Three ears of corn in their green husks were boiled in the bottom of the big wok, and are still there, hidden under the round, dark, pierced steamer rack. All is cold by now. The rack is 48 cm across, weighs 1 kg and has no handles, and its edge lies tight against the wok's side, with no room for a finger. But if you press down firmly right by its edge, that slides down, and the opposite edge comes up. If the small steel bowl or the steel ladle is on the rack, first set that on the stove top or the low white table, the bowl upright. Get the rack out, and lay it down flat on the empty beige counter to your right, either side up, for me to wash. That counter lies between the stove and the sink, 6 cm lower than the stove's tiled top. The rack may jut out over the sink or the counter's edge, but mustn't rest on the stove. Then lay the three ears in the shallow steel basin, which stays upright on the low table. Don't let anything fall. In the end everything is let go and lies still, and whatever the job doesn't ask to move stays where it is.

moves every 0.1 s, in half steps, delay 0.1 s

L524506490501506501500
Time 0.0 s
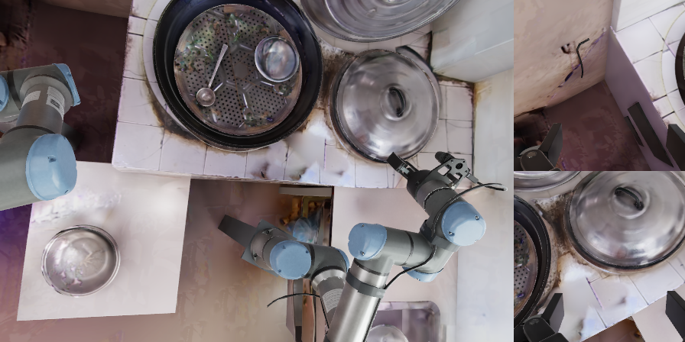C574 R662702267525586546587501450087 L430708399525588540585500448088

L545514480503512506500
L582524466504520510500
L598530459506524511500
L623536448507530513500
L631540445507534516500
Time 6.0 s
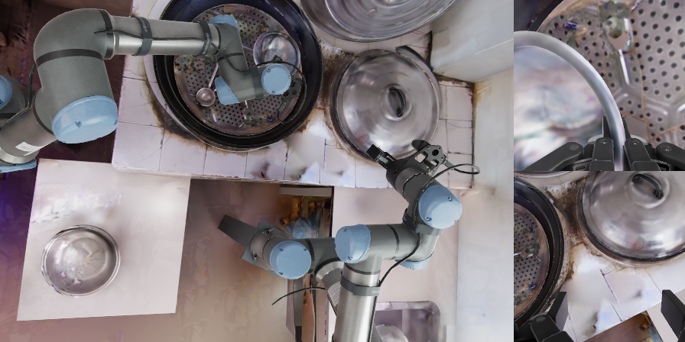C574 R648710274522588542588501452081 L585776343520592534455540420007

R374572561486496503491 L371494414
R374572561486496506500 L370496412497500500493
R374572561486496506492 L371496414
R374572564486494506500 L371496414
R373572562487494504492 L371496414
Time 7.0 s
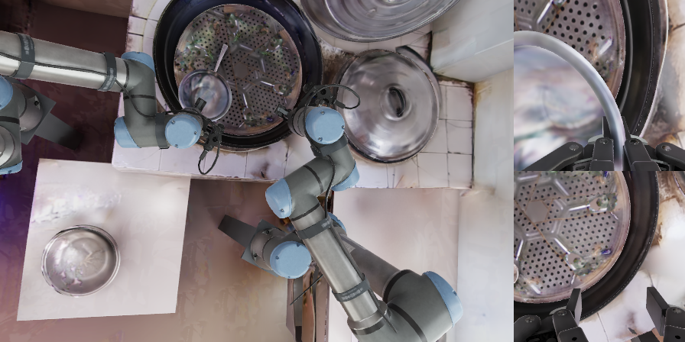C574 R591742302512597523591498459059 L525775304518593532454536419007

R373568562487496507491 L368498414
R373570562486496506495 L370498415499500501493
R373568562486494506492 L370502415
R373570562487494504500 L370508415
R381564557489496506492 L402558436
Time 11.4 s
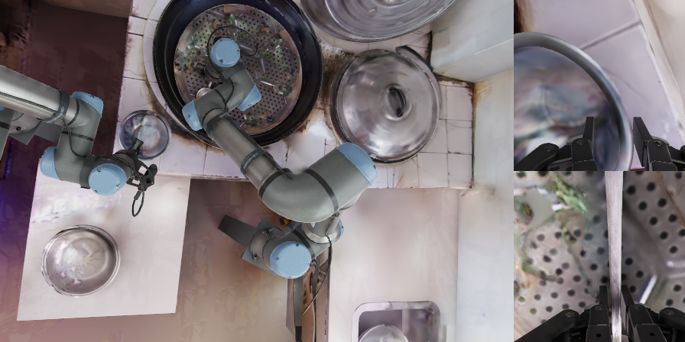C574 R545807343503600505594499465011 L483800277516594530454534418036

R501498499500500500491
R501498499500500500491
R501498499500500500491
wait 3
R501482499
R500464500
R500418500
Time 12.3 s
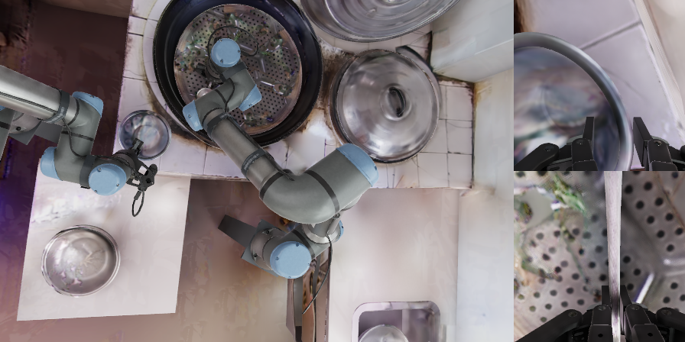C574 R545805343503600504594498465009 L483800277516594530454534418036

R500384503
R528370483501510501491
R557382466501518501491
R595428439500530500491
R612466428499536501491
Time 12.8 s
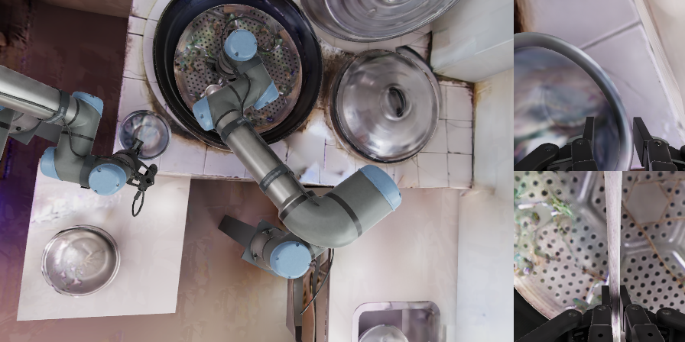C574 R552781338503600505591499458009 L483800277516594530454534418036

R626496419499540501491
R624496421500540503491
R624498421500540503491
R624500421500540503491
R624500421500540503491
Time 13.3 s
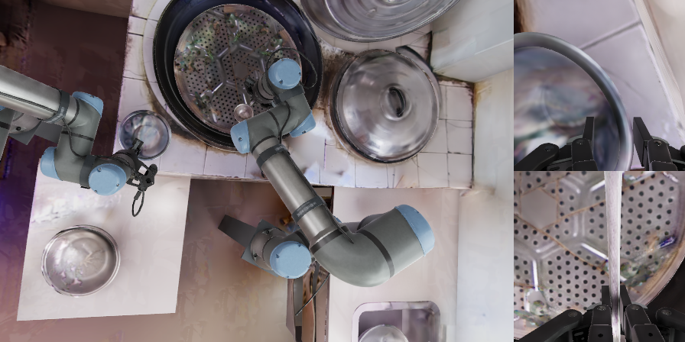C574 R580779320503600503573499432009 L483800277516594530454534418036

R624500421500538503491
R624498421500540503491
R624500421500540503491
R626500419499540501491
R624500418499538501491
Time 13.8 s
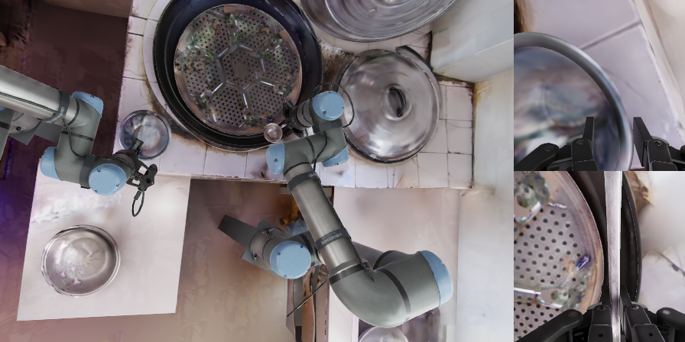C574 R609779302502600502549501413009 L483800277516594530454534418036

R624500418499538501491
R624500418500540503491
R624510421500540503491
R622520421499538501491
R583570448499526501491
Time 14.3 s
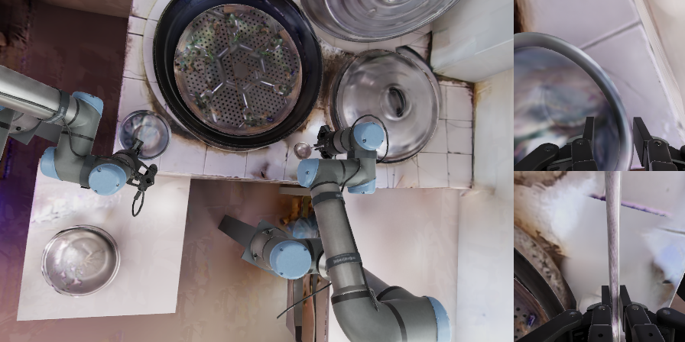C574 R637779283500600500519500402009 L483800277516594530454534418036

R548610469500514500491
R514618492
R507592496
R501556501
R501536499
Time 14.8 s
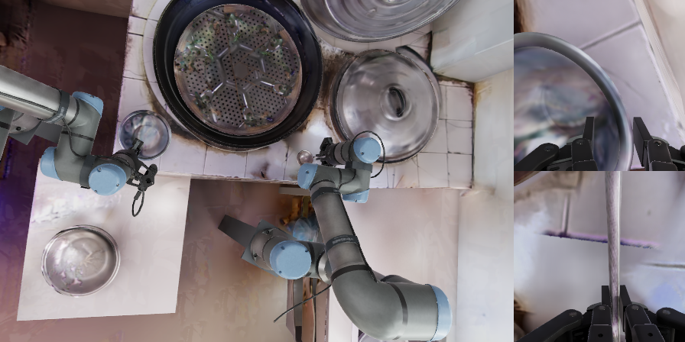C574 R646800277500600500510500401009 L483800277516594530454534418036

R500518500
R500518500
R501512501
R501506501
hold
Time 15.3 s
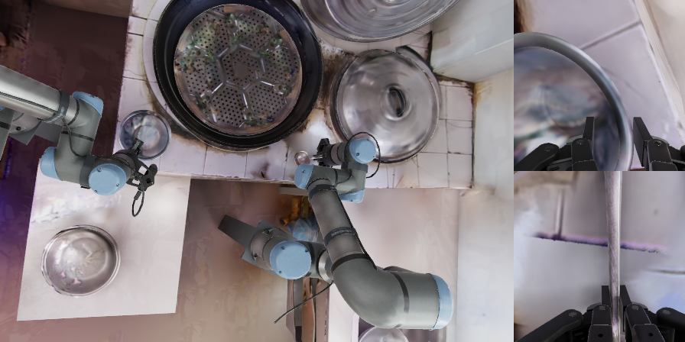C574 R646804277500600500510500401009 L483800277516594530454534418036

hold
R501500501500500500527
R503500500500500500527
R503500500500500500527
R500500500500500500514
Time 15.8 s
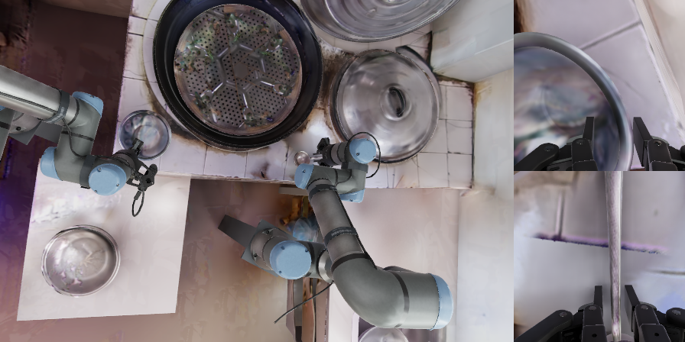C574 R646804277500600500510500401028 L483800277516594530454534418036

hold
hold
hold
R500484500 L497482494
R500466500 L493464487
R500420503 L487418476
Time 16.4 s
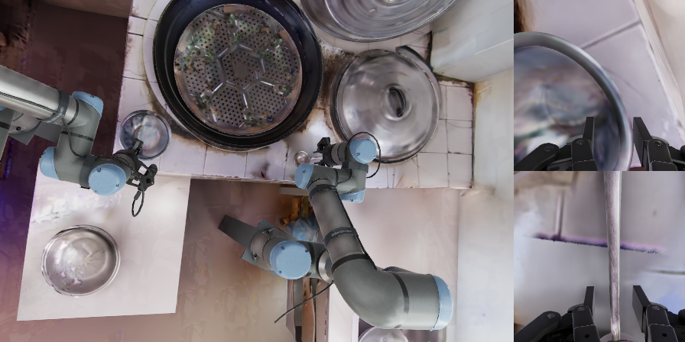C574 R646803277500600500510500401036 L483798276516594530454534418036

R500390506503498503500 L482386473499500499500
R497392523516486510500 L497392528492498492495
R496420538528476517500 L513426589484498487495
R493456550535468521500 L530468640479496484491
R493472552535468521500 L533482646477498486495
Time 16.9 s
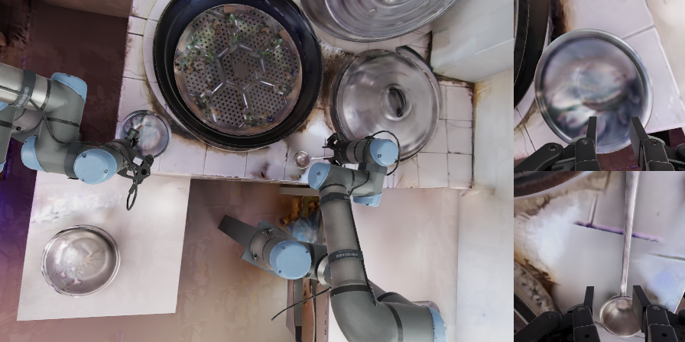C574 R646783282493599511520512403036 L483778283521595524456531416031

R494488551535468521500 L534494650477498486492
R493492550535468521500 L534492650480498486495
R493494550535468521500 L535492648480496486491
R493494550534468523500 L534492650479496484495
R494494551534468523500 L534492650479498484491
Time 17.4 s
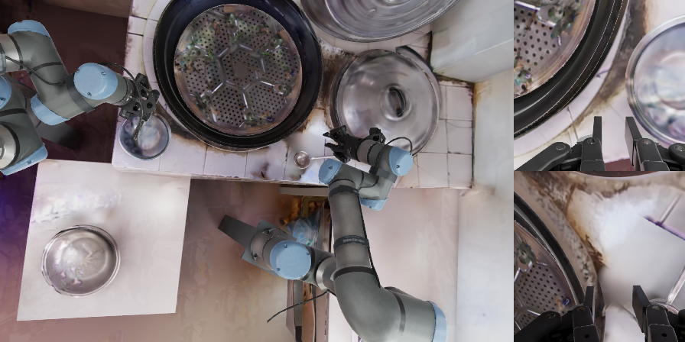C574 R644780293470590533538543418036 L491776318531595508461521410020

R494494551534468523500 L534492650479498484495
R493494550535468521504 L535492648479498484491
R494492548535470521500 L534492650477498486495
R494492548535470521505 L535498648477498486491
R494492548535468521500 L538502648479498487495
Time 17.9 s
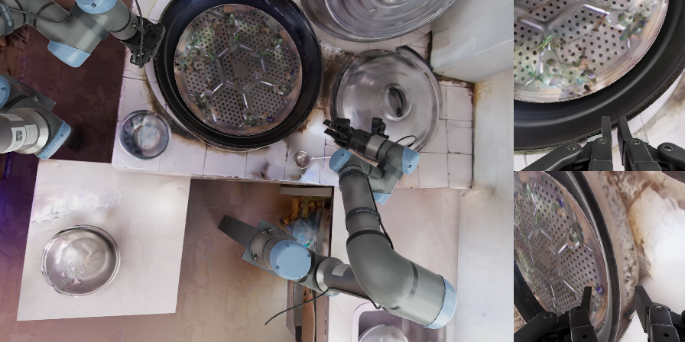C574 R642778305446571545546570445039 L499774352543590493465509407009

R494494545535468521500 L548534633480498486492
R494494542533470521500 L557558619482498487500
R496496533524478516500 L561600564489498492500
R497496525517484511500 L558618521496498496500
R499498510508494506500 L542604486
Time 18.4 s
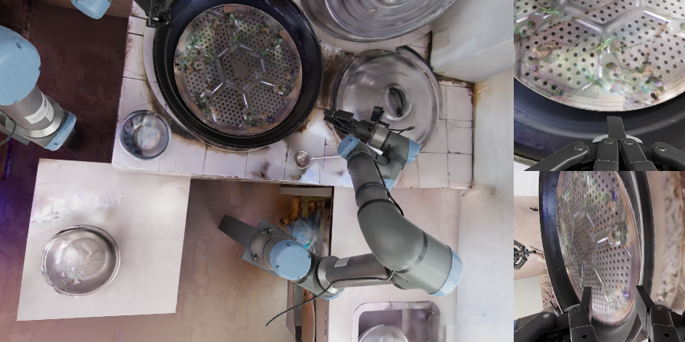C574 R641777314426550545543586474040 L511786378551584482467500406000

R500498506 L528572489
L513532493
L504516496
hold
hold
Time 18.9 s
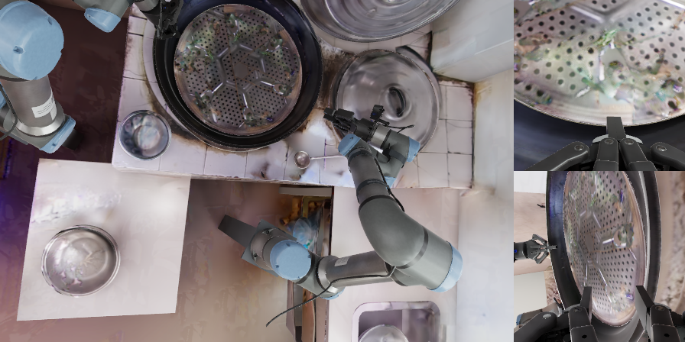C574 R641777315425548545542588477040 L516798376552584482467500406000

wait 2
L501512499
L501522499
L503534497
L503538497
L506532497
L507524496
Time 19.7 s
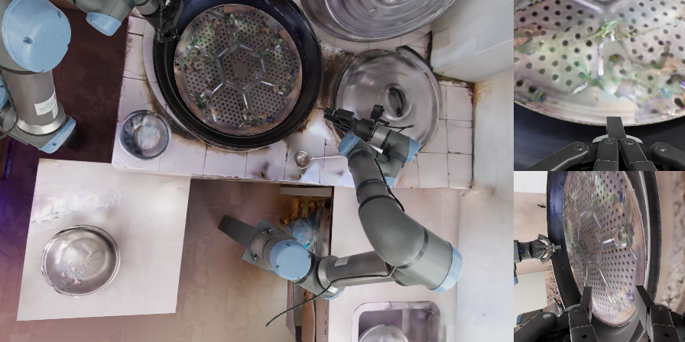C574 R641777315425548545542588477040 L516804376552584482467500406000

L507514496
L507510496
L506508497
L507510496
L506510497
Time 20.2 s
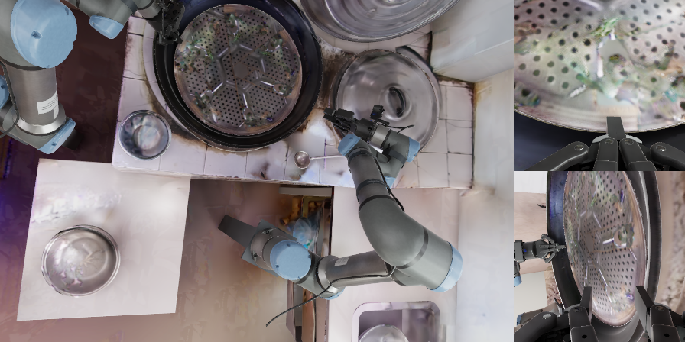C574 R641777315425548545542588477040 L518806375552584483467501406000

L506510497
L500500500
L500500500
L494494500
hold
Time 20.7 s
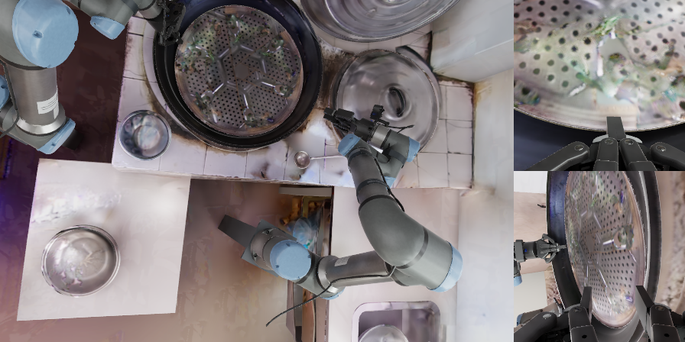C574 R641777315425548545542588477040 L518806375551584482467500406000

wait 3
L503502500
L504506499
L507510499
L507510499
L507510499
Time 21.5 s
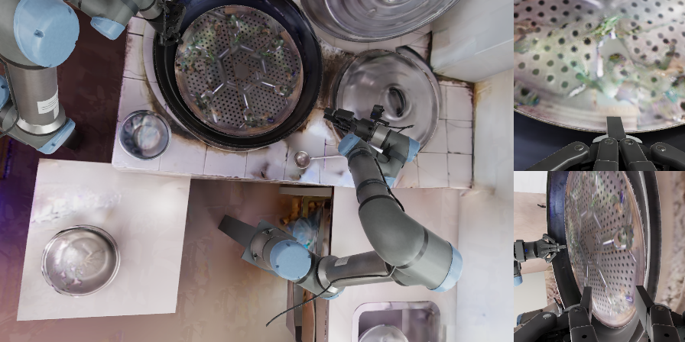C574 R641777315425548545542588477040 L519807375552584482467500406000

L506510497
L507512496
L500500500
L500500500
L489488503
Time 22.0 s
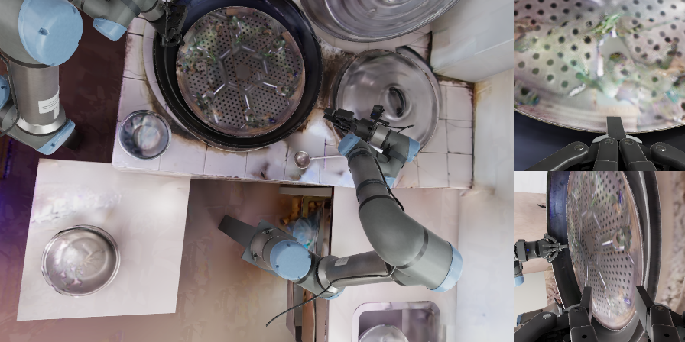C574 R641777315425548545542588477040 L520808375552584483467501406000

L490490504
L496494504
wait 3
L503504497
L504508496
L506510494
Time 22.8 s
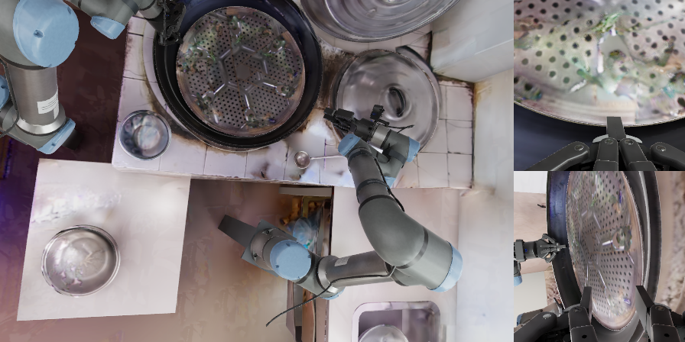C574 R641777315425548545542588477040 L519807375552584482467500406000

L507510496
L507510496
L507510496
L506510497
L507510496500500503500
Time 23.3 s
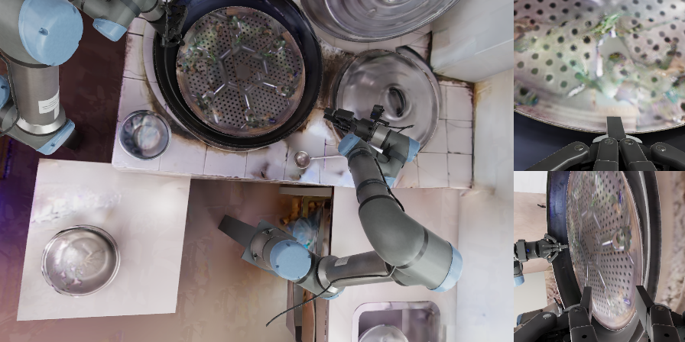C574 R641777315425548545542588477040 L520809374552584482467500406000

L507510496
L500500500500500500500
hold
L489488503
L492494503
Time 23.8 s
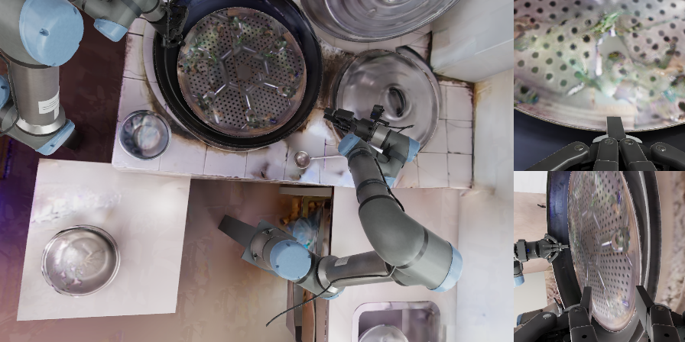C574 R641777315425548545542588477040 L521809374551584483467500406000

L493494501
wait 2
L501504499
L501508499
L504510499499500501500
L506510497
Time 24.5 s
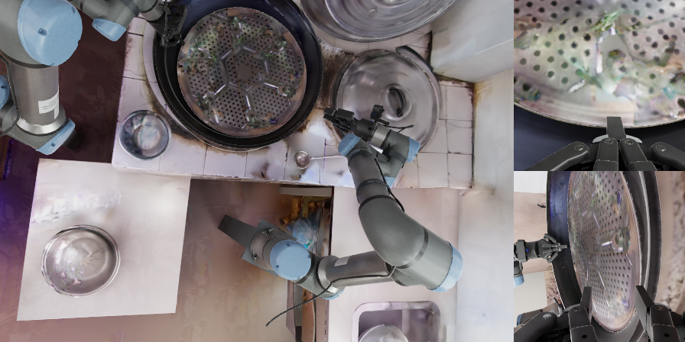C574 R641777315425548545542588477040 L520808375552584483467501406000

L507510496499500504500
L507510496501500504500
L506510497
L506510497501500504500
L506510497
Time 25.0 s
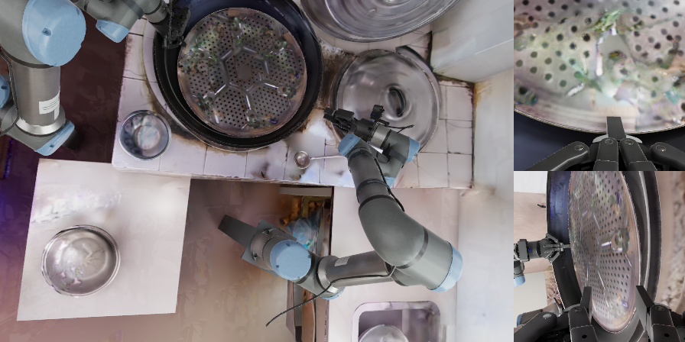C574 R641777315425548545542588477040 L522810374550585483467500406000

L507512496500500506500
L506512494
L506512494501500504500
L500500500500500500500
hold
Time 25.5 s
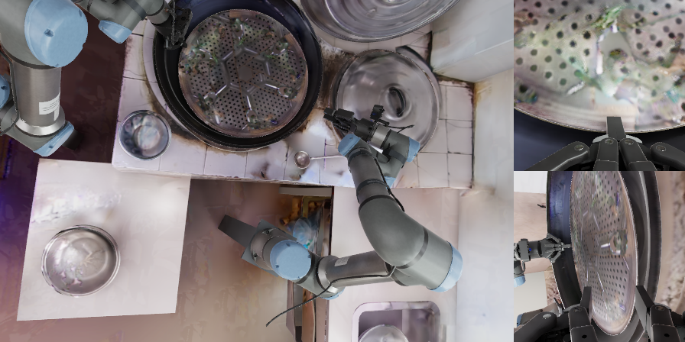C574 R641777315425548545542588477040 L523811374548586483467500406000

L487486504
L489488506
L492490506
hold
hold
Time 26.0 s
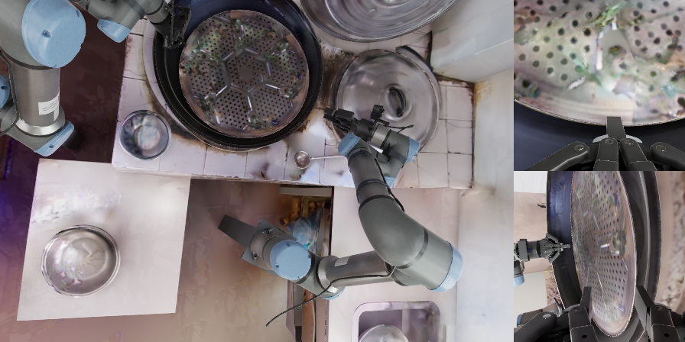C574 R641777315425548545542588477040 L521810374549586483467500406000

L501504499
L503508497
L506510497
L506510494
L507510496500500503500
L507512496
L506510497501500504500
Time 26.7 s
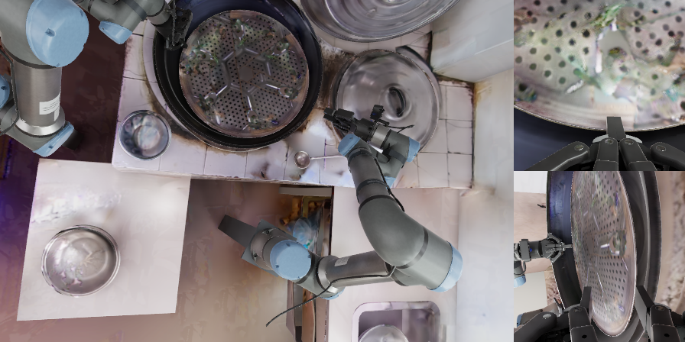C574 R641777315425548545542588477040 L523811373548586483467500406000

L506510497
L507510496501500504500
L508512494
L500500500500500500500
L500500500
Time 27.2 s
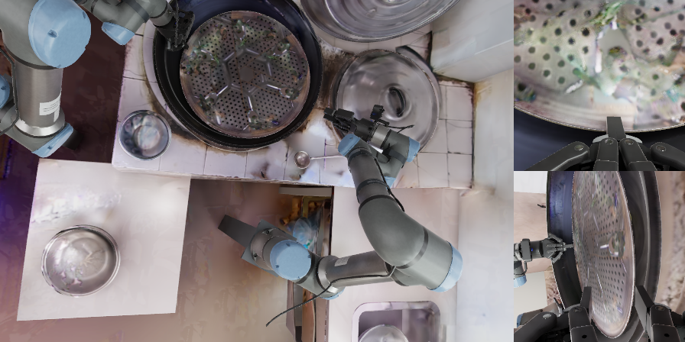C574 R641777315425548545542588477040 L524812373547587484467500406000

L490490504
L494496503
L493496501
hold
hold
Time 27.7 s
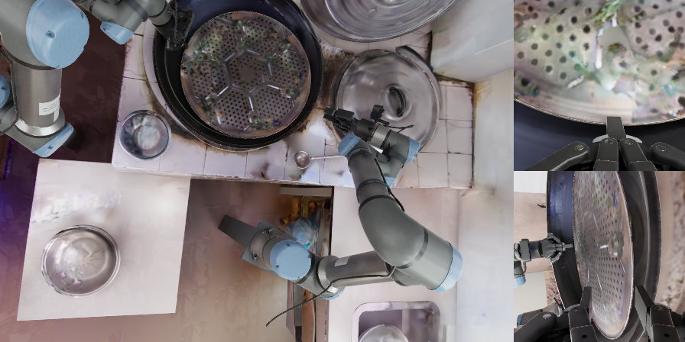C574 R641777315425548545542588477040 L523811373547587484467501406000

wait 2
L501504499
L503508497497500500500
L506510497
L506510497500500503500
L507510499
L507510496501500504500
L507510496500500506500
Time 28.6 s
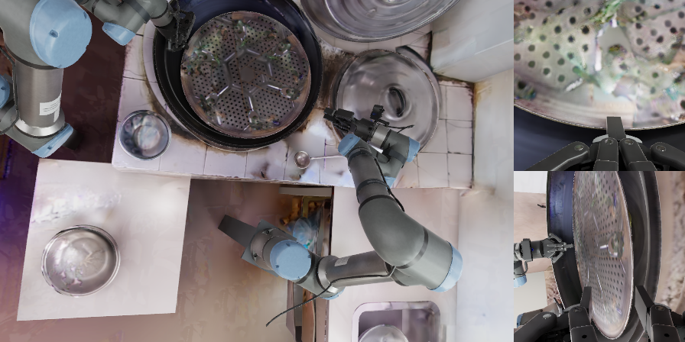C574 R641777315425548545542588477040 L524813373547587484467500406000

L507510496
L508510497
L508510497
L508510494
L500500500
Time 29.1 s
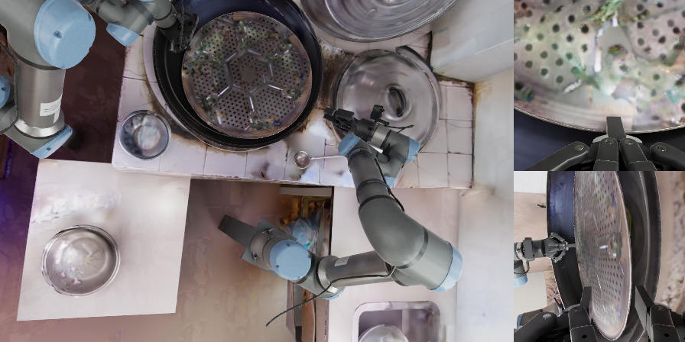C574 R641777315425548545542588477040 L525814373545588484467500406000

L500500500
L492490503
L497496500
hold
hold
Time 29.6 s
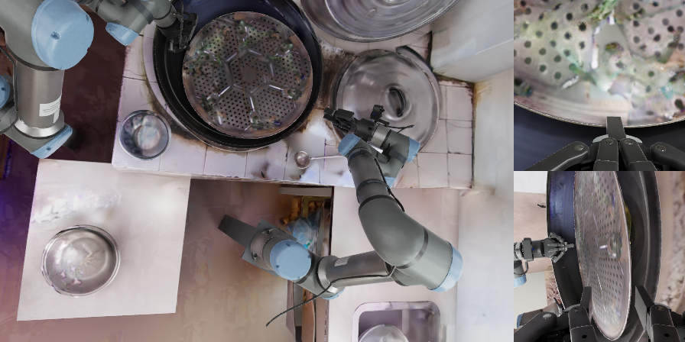C574 R641777315425548545542588477040 L525813373544588484467500406000

L501504499
L503508497
L506510497
L507510496
L507508496
L508508497
L510508496
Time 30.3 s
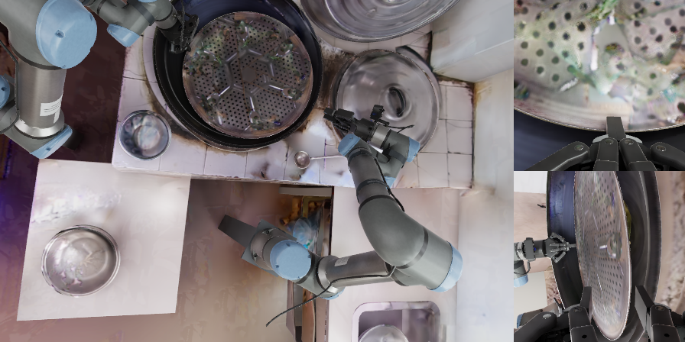C574 R641777315425548545542588477040 L526815372545588484467500406000

L510508496
L508508494
L507508496
L507508496
L507508496
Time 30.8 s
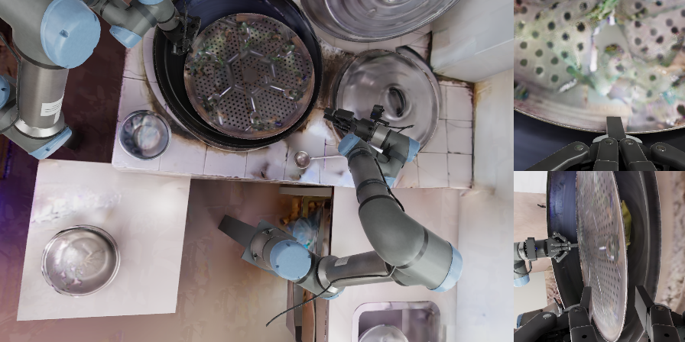C574 R641777315425548545542588477040 L528816372545588484467500406000

L506508497
L504506496
L504506496
L504506496
L506508497
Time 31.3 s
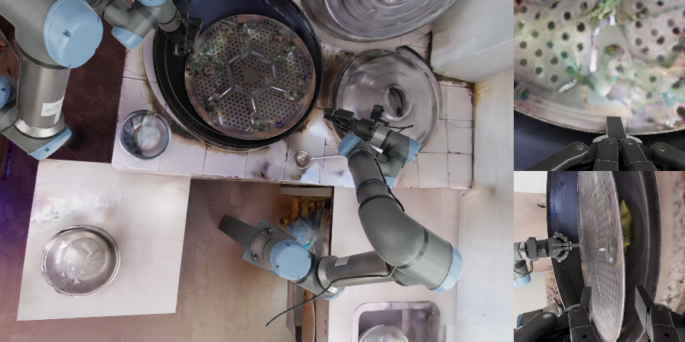C574 R641777315425548545542588477040 L529817371545588484467500406000

L506508497
L504508496
L503506497
L503506497
L504506496
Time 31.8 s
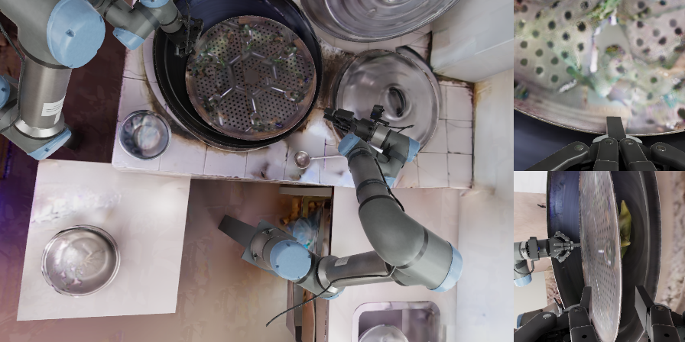C574 R641777315425548545542588477040 L530818371545588484467500406000

L503506494
L503506494
L504506496
L504508496
L503508497
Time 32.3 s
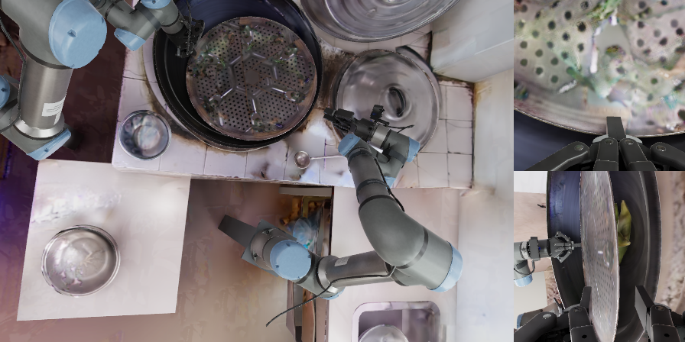C574 R641777315425548545542588477040 L531818371545588484467500406000

L503506497
L501506499
L500504497
L500500500
L500500500
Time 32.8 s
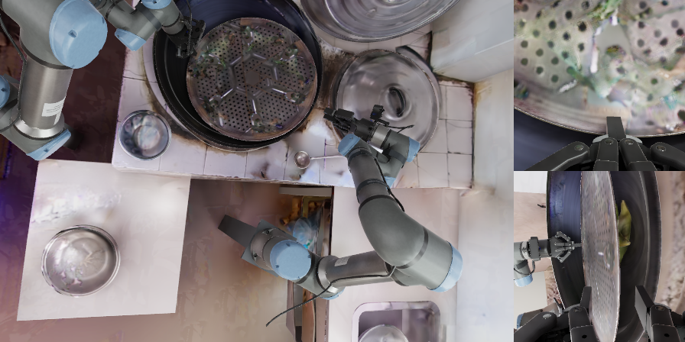C574 R641777315425548545542588477040 L532819370545588484467500406000

L492492503
L490494501
L494496503
hold
hold
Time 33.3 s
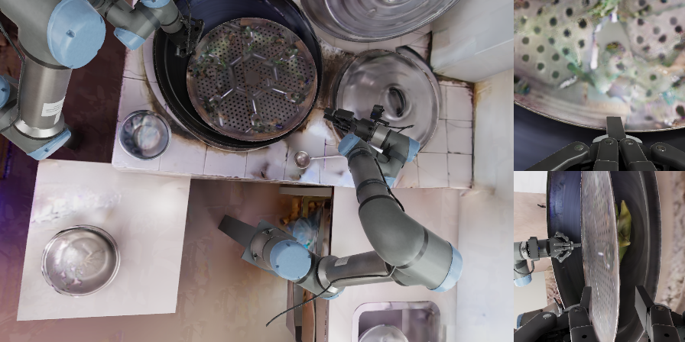C574 R641777315425548545542588477040 L531818371544588484467500406000

hold
R489512503
R477522509
R462536516
R455540520501498501500
R456536518
R465526516
